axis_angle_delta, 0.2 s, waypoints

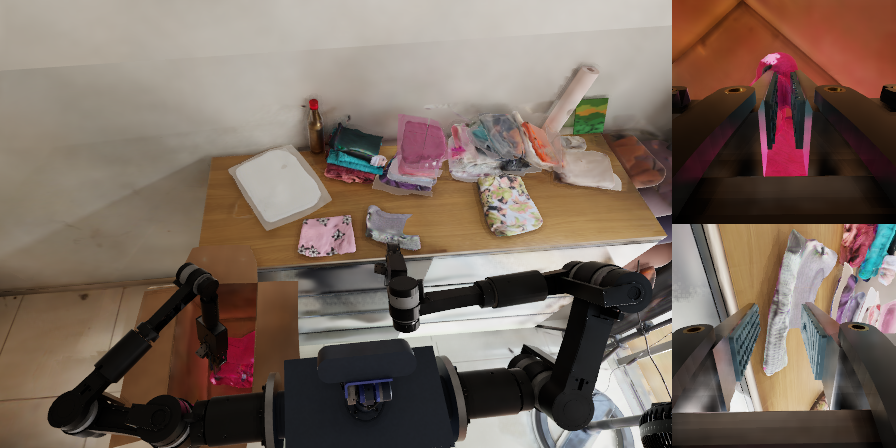R 417 -142 372, 79 -10 -60, 59 -8 80, 31. L 187 430 134, -38 18 -91, 68 72 -14, 9. Camera -86 49 1345, 54 -3 -84, -9 -100 -2

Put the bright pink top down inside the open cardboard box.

right gripper: 3.4
left position: -0.1 0.1 -0.2; rotation: 0.78 0.30 0.56 0.1; gripper: 0.0
